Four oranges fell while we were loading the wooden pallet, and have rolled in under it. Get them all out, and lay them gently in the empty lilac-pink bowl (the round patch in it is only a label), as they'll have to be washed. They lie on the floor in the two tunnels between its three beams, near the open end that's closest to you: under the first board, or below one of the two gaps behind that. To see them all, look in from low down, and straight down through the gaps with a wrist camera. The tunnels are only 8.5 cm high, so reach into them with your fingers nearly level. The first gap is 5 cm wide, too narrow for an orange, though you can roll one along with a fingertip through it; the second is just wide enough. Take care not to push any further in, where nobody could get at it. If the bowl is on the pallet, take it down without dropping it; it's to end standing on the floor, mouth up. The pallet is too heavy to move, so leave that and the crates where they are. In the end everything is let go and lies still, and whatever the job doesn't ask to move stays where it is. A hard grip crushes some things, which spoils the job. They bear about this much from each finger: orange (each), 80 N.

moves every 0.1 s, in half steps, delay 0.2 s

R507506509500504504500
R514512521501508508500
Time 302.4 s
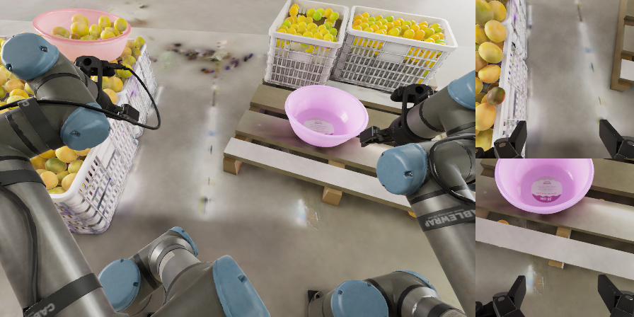C551 R602627368504590544600500491087 L419621383503587549600501494088

R531532549500518520500
R545544570501526528500
R565562594500534540500
R572568606502536546500
R579576613503536552500
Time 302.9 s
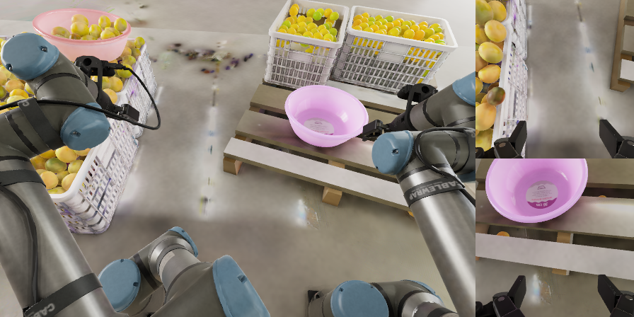C551 R608633378498589545597513479087 L419621383503587549600501494088

R577574615503534554500
R575576614503532556500
R571576616504530560500
R554574603503526558500
R539570593501520558500
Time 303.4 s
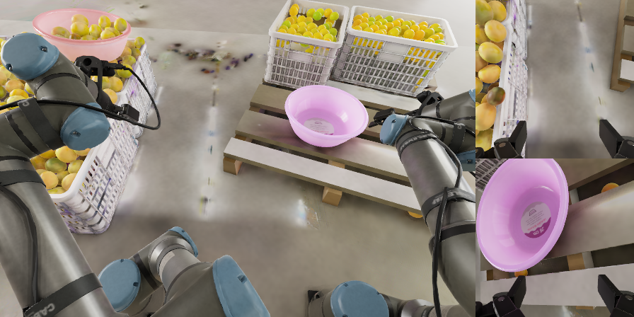C551 R625650403474582550574550455087 L419621383503587549600501494088

R514552561500512544500
R502536542499508532500
R494514517499504514500
R499506508501502506500
hold
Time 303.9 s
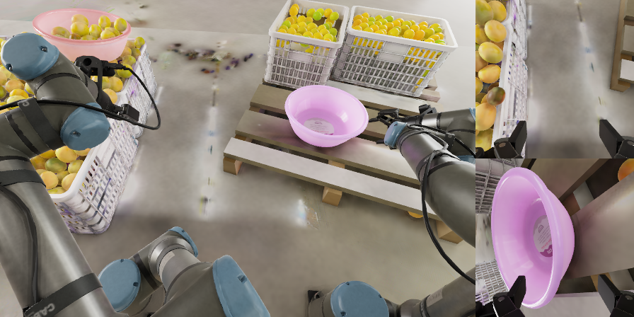C551 R631663420453568555544573448087 L419621383503587549600501494088

hold
hold
hold
R499510510500500500491
R498518520500500500491
R491534537500500500472
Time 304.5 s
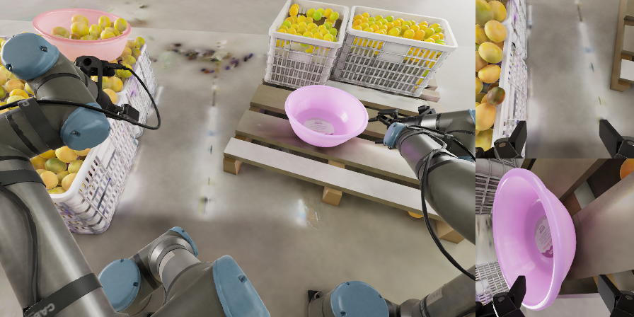C551 R631663420453568556544573448087 L419621383503587549600501494088

R484542548500500500480
R476546546500500500475
R474542541500500500491
R479532528500500500491
R482528522
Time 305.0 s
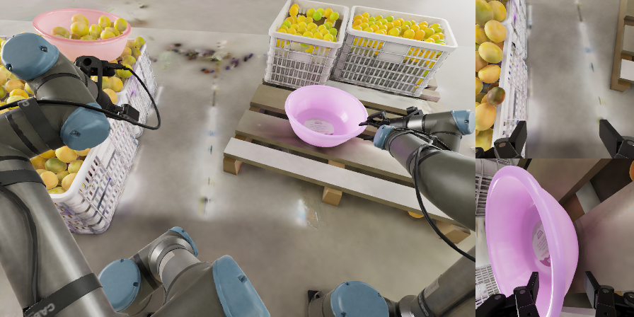C551 R628671428453568556544573448056 L419621383503587549600501494088

R491514511500500500460
R494508505500500500460
R500502500500500500460
R500502500500500500467
R500500500500500500480
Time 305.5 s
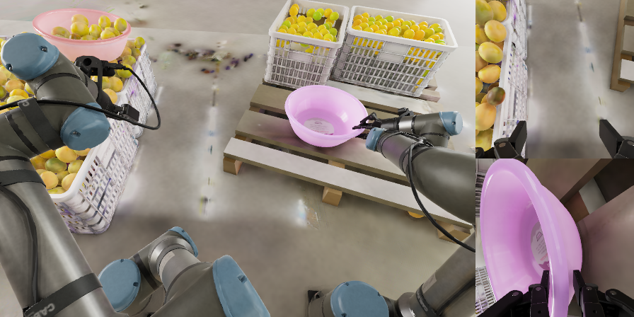C551 R625675432452568556544573448020 L419621383503587549600501494088

R500500500500500500480
R500500500500500500480
R500486500
R500472500
R478452498
R455440496
R411454490
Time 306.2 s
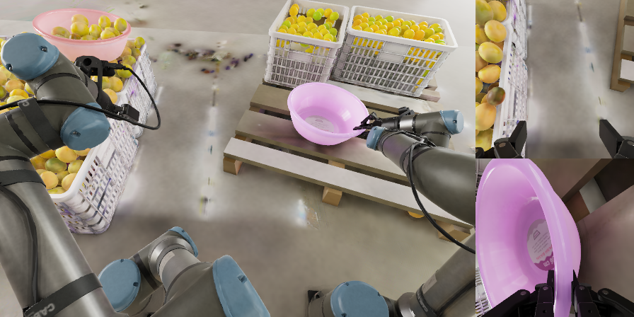C551 R625672432452568556544573448020 L419621383503587549600501494088

R384476485
R364490482
R364492482
R364494482
R364496482
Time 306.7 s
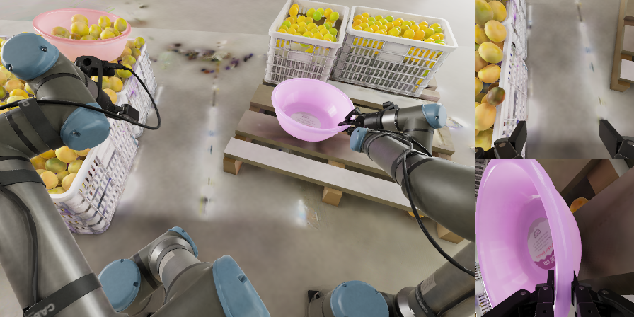C551 R603666429452568556544573448020 L419621383503587549600501494088

R364494482
R362494483
R362494483
R364496482
R364496481
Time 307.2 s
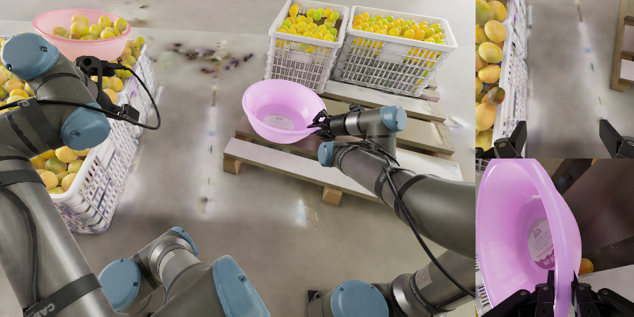C551 R568666425453568556544573448020 L419621383503587549600501494088

R364494481
R362494481
R364494482
R364496482
R364494482
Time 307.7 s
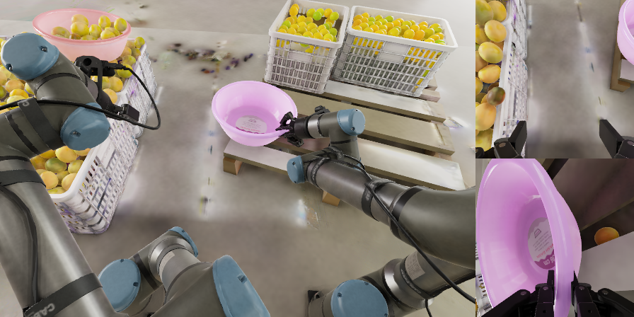C551 R537666421453568556544573448020 L419621383503587549600501494088

R362498483
R362498483
R364504484
R364508484
R364520484
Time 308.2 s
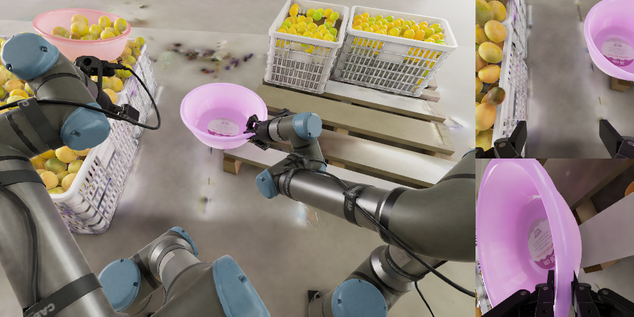C551 R506666416453568556544573448020 L419621383503587549600501494088

R366528484
R372544484
R376554485
R396576488
R413588490
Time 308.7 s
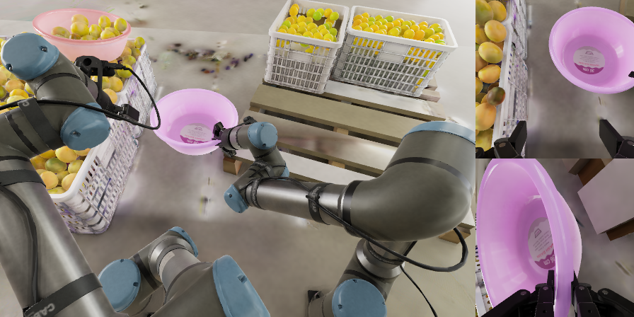C551 R479674413453568556544573448020 L419621383503587549600501494088

R449590493
R470580497
R492564501
R496556498
R500542498
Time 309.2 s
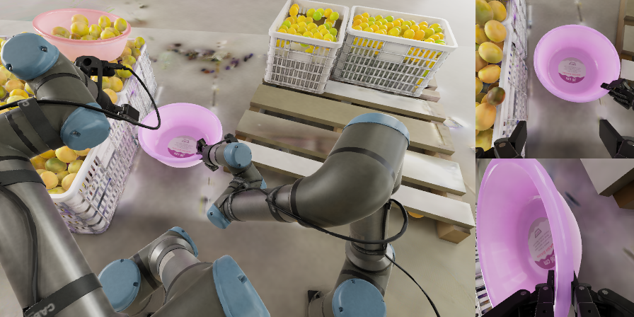C551 R464694411453568556544573448020 L419621383503587549600501494088

R500538500
R498526500
R498520500
R500508500500500500536
R500504500498500500536
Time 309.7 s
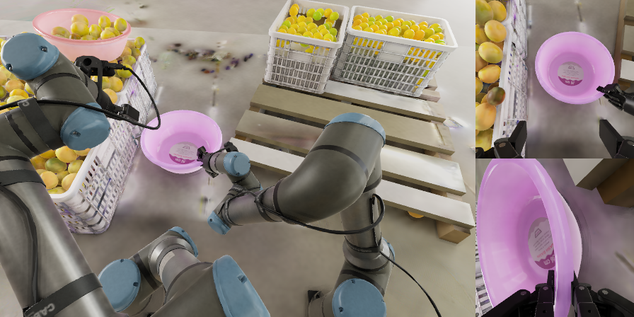C551 R464702411453568556544573448020 L419621383503587549600501494088

R502502500498500498536
R500500500500500500526
R500496500502500500513
R498496500
hold
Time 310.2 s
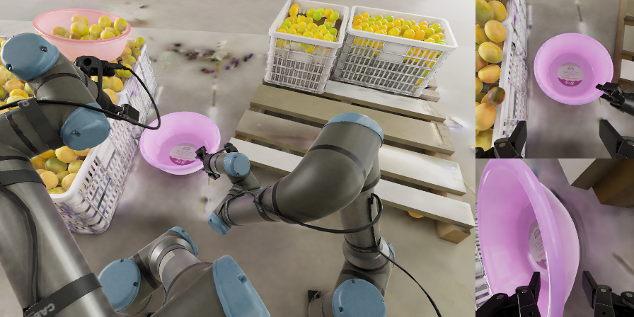C551 R464703411453568556544573448056 L419621383503587549600501494088

hold
hold
R507488491
R515478485
R533454463
R544436450
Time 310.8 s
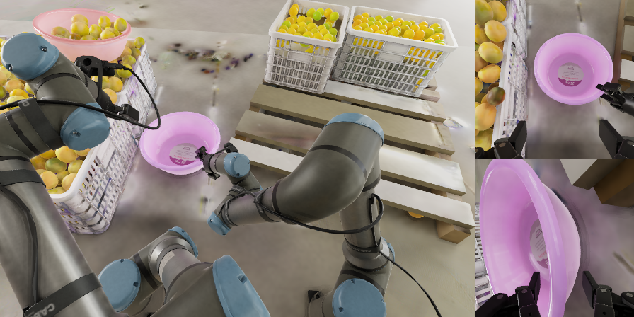C551 R465702410453568556545573448056 L419621383503587549600501494088

R572430451493494491532
R591438467488486481532
R626442492483482471531
R641442505483480469518
R655440522483482471500
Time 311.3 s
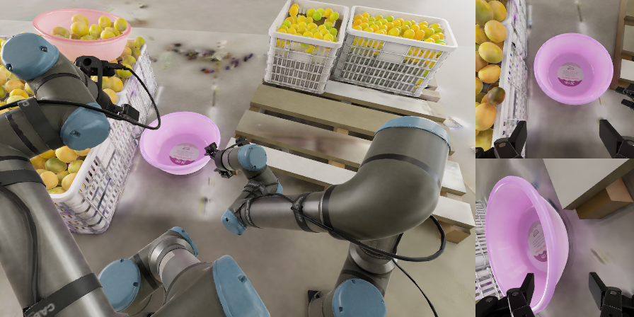C551 R482688401457576548555565448083 L419621383503587549600501494088

R651442528483482473500
R654446534484486475500
R652448536484486475500
R652448538486486477500
R652448540486486479500
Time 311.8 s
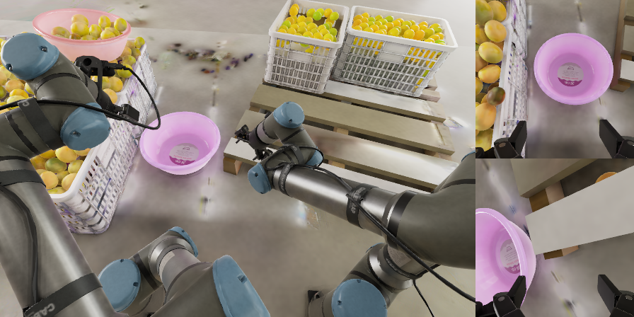C551 R518675408470590532574543448087 L419621383503587549600501494088

R652450540486486481500
R652452540484488481500
R652454540484488481500
R653454542484488483500
R655454542484486483500
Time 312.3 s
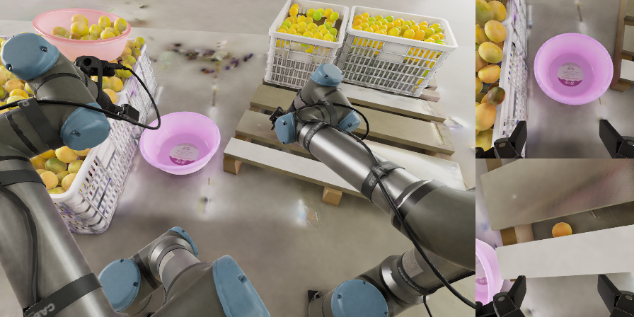C551 R552664416482597518585524453087 L419621383503587549600501494088

R655454542483486486500
R654454540483486486500
R654456540485488485500
R640460535487488487500
R626466533487490489500
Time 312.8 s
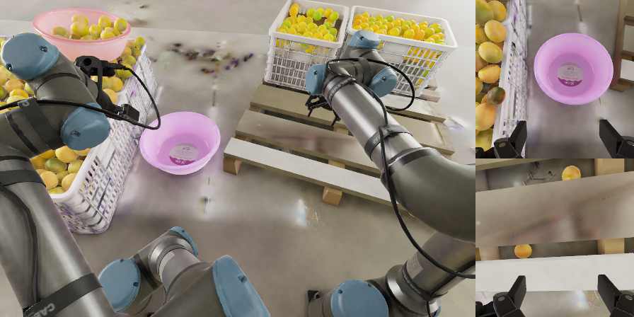C551 R588653426493600504592508461087 L419621383503587549600501494088

R588476522491492493500
R560486517493496495500
R525494506
R511498505
hold
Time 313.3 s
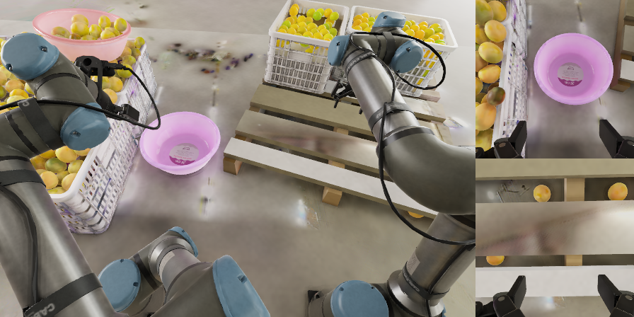C551 R607647430499600497594500465087 L419621383503587549600501494088

hold
R512510503
R523516506
R551534513502500500500
R570550518504500498500
R599570525506500497500
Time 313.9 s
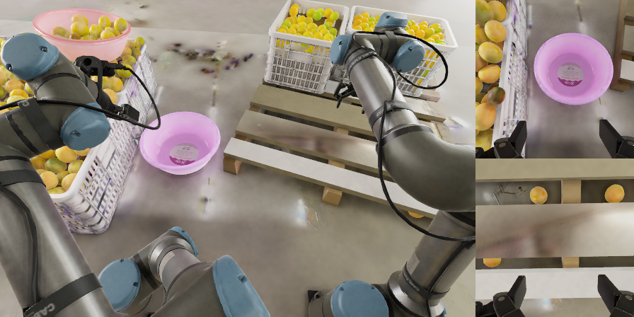C551 R610649431499600497594500465087 L419621383503587549600501494088

R611578528506500495500
R623586529508502497500
R623586529508502497500
R623588529510500497500
R621588529510500495500
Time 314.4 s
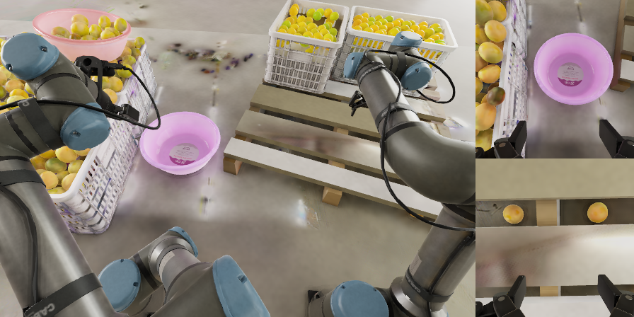C551 R632664437501600502594500465087 L419621383503587549600501494088

R619592529512500495500
R617596529512500495500
R597594527512498497500
R576592523512498497500
R542588518506498499500
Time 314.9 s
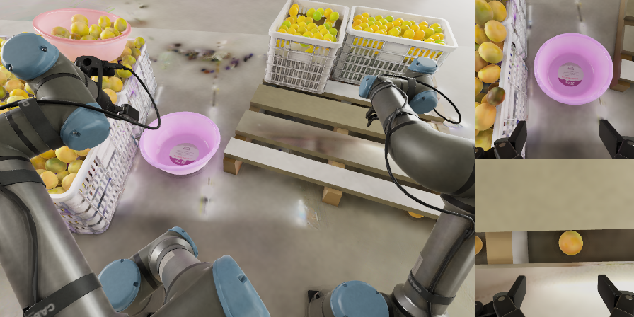C551 R659684444504599511594500465087 L419621383503587549600501494088

R519588514
R503568510
R503552506
R500526502
R500514500
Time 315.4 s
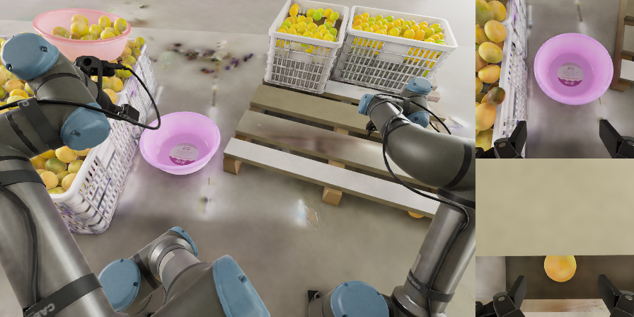C551 R667702448505599515594500466087 L419621383503587549600501494088

hold
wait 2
R500512500494500503491
R502522500486500503491
R502546498478500506491
R502560496477500508500
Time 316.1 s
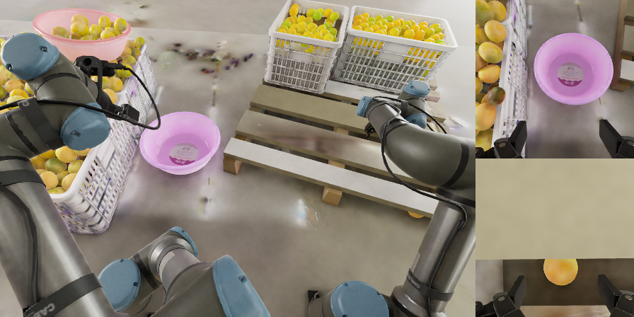C551 R667705448504599512594500466083 L419621383503587549600501494088

R500568496483500508500
R500560498492500503500
R500548498
R500538498
R500520500500500500460
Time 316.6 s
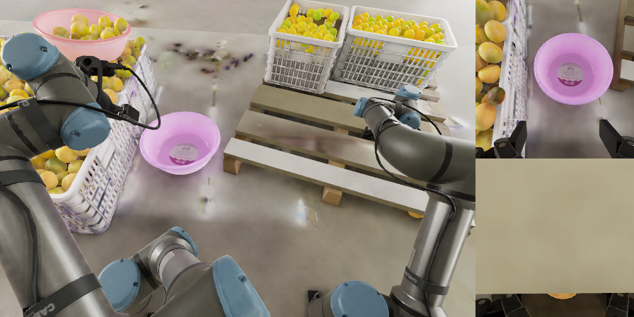C551 R667719447500600500594500466078 L419621383503587549600501494088

R500510500500500500460
R500502500500500500460
R500502500500502500460
R500500500500502500460
R500500500500500500460
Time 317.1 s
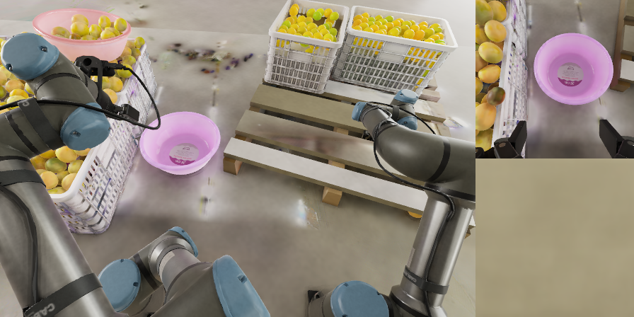C551 R667722447500600500594500466058 L419621383503587549600501494088

R500500500498500500460
hold
hold
hold
hold
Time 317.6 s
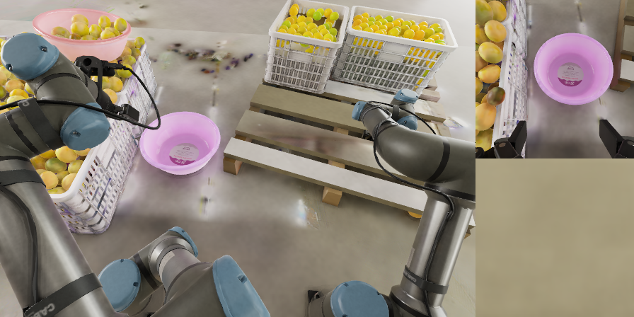C551 R667721447500600500594500465058 L419621383503587549600501494088

R500486498
R500472498
R500450498
R500436504
R500430502
R500432502
R500430502
